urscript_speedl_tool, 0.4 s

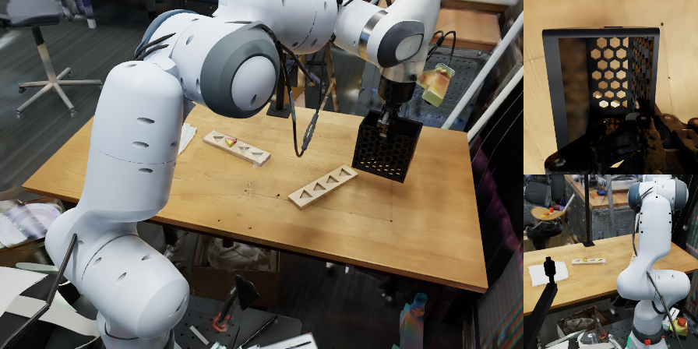R 294 612 825, -1 100 -1, -47 -1 -88, 5. Camera 805, 0 66 75, 100 -1 0

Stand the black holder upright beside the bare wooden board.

speedl(in_tool([0.030, -0.032, 0.077, 0.02, 0.00, -0.26]), a=5)
rq_move(255)
